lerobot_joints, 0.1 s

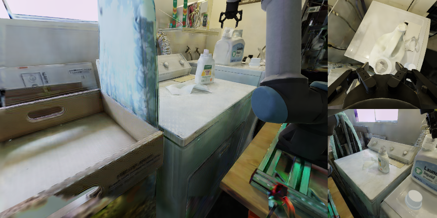R joints -226 -62 48 -98 -98 20, 597 -485 349, 15 -37 -92, -93 -38 0, 85. Camera 61 632 254, 67 -59 -45, -66 -75 -1
{"j1.pos": -226.3, "j2.pos": -62.2, "j3.pos": 48.2, "j4.pos": -97.8, "j5.pos": -98.5, "j6.pos": 20.0, "grip.pos": 99}

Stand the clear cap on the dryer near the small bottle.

{"j1.pos": -226.3, "j2.pos": -63.5, "j3.pos": 53.1, "j4.pos": -101.8, "j5.pos": -98.5, "j6.pos": 20.1, "grip.pos": 100}
